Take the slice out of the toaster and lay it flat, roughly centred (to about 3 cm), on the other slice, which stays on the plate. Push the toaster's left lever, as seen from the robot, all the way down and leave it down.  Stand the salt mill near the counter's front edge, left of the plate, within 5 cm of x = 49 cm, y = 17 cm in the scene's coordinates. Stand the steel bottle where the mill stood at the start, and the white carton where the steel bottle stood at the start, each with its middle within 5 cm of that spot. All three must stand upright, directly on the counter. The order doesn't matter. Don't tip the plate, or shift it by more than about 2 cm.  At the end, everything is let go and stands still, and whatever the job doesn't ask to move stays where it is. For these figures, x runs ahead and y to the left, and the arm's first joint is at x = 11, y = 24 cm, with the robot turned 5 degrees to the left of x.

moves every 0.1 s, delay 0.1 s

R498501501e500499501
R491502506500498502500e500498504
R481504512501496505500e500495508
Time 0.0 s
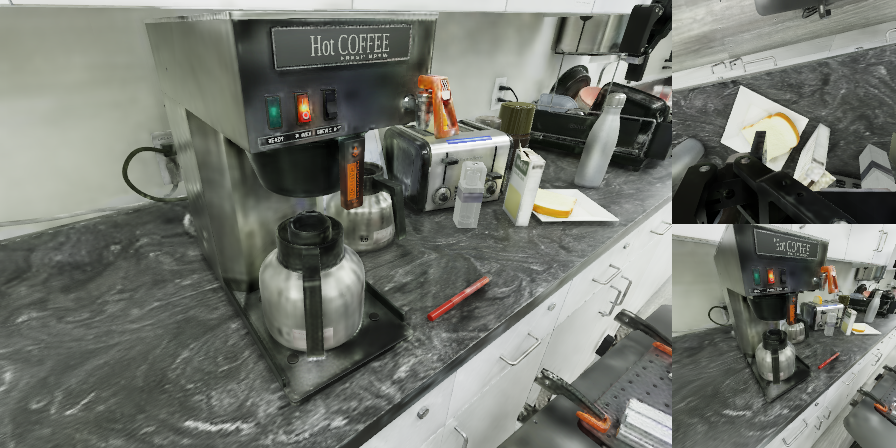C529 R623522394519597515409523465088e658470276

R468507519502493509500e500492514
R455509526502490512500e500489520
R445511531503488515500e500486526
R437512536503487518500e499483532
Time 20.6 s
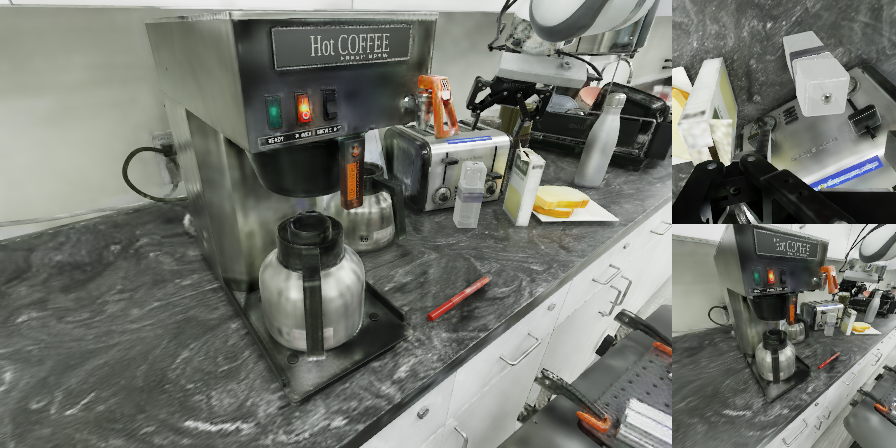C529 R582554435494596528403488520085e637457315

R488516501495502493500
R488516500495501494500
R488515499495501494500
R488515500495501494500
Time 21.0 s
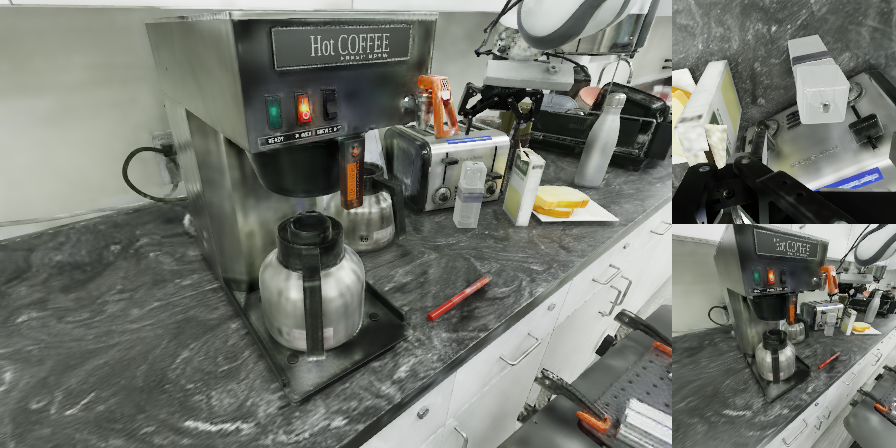C529 R580557435500596527402494521088e635457318

R490513500495501495500
R492511501496501497500
R493510501496501498500
R495509501496501498500
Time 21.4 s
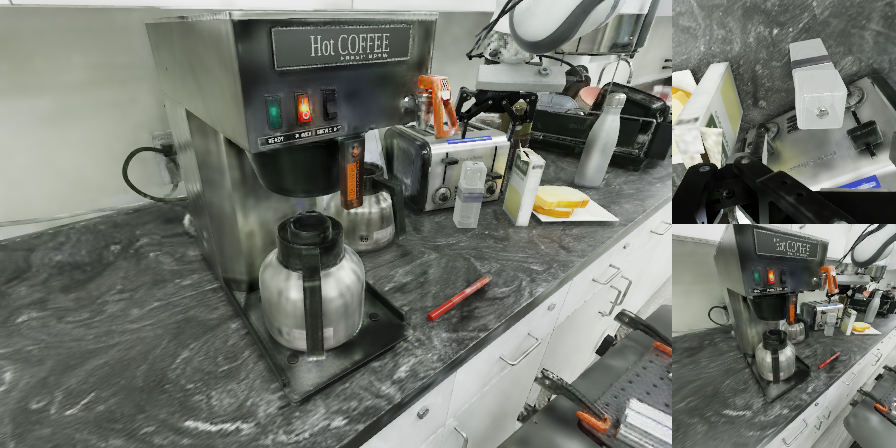C529 R579558435503597526402498521088e634457320

R495509500496501498500
R495509500496501499500
R494509501497501499500
R495507501
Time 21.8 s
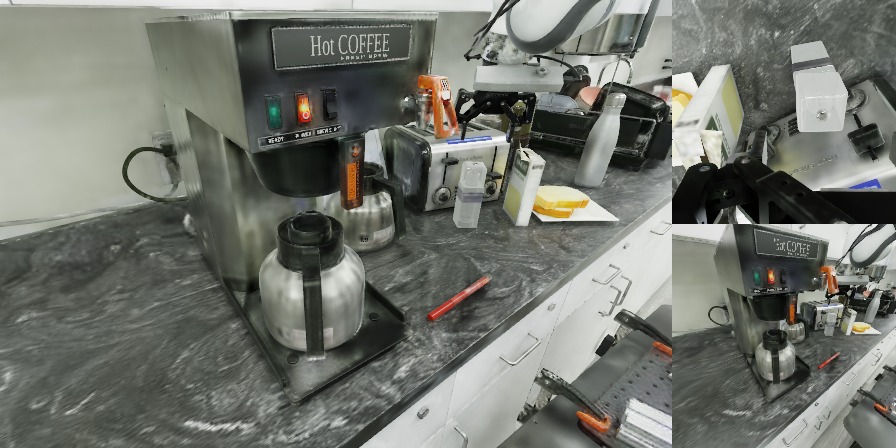C529 R578559434504597524402499521088e633457321

R497504501
hold
hold
R501498498
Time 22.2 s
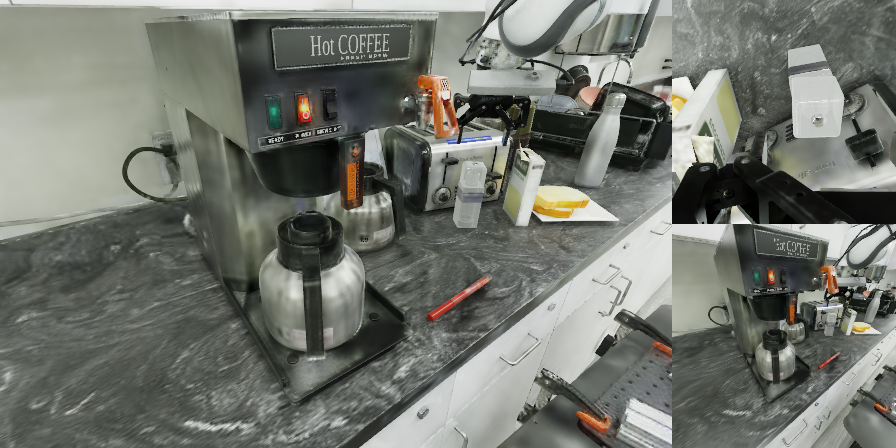C529 R577561435505597522402500522088e632457324

R501498498
R501498498
R501498498
R501498498
R501498498
R501499498
R501500498
R501501498
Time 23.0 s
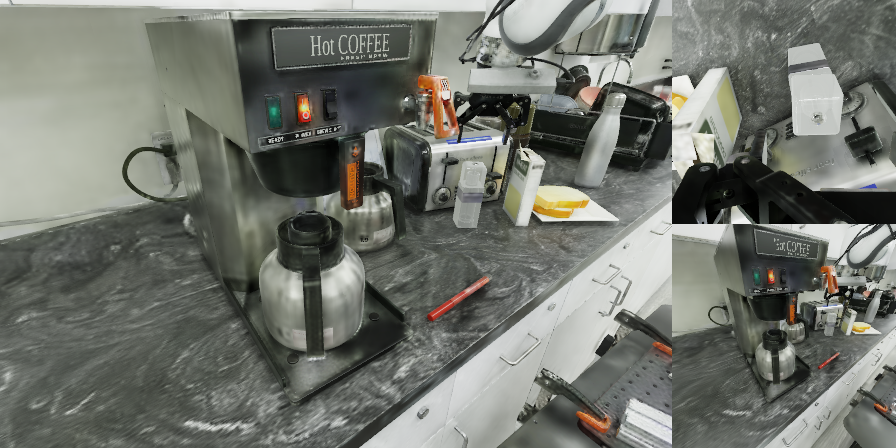C529 R577560435505597522402500522088e633457324

R501501498
R501501498
R501516502500499500500
R501530506500497500500
R501542511500496501500
R499550516501496501486
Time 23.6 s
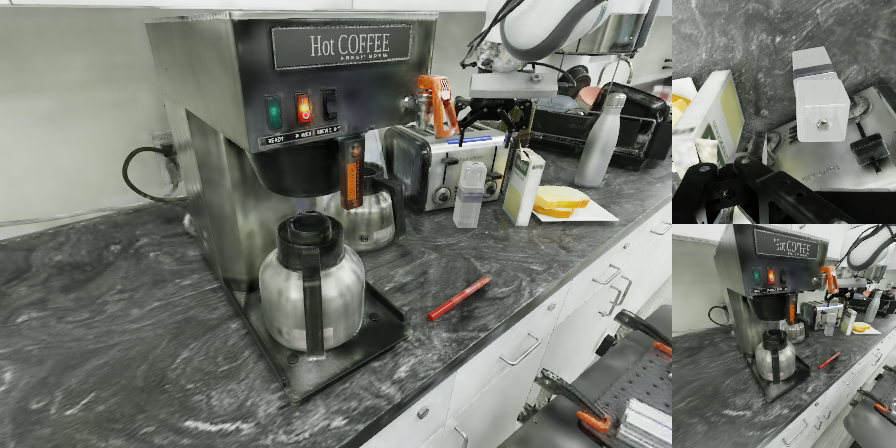C529 R578563434506597522402501521088e632457325

R499551519501497502486
R499540517500498502489
R499526514
R498513512
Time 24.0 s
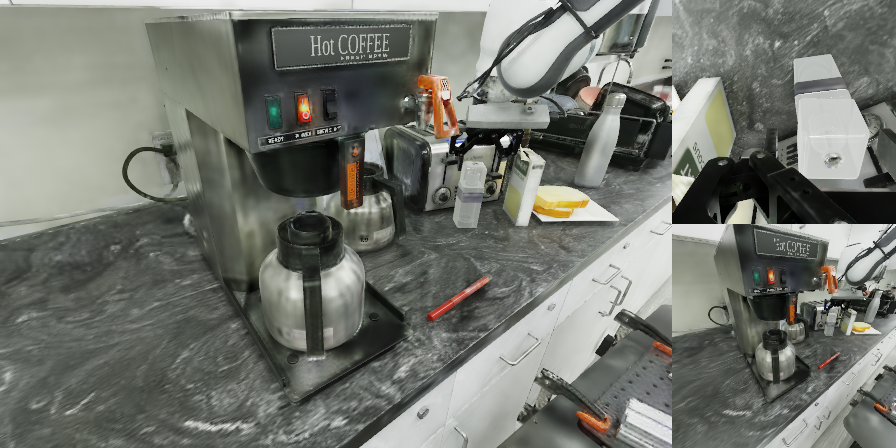C529 R579576436505597522402501518073e630458332

R498509512
R498510513
R498511513
R499511512
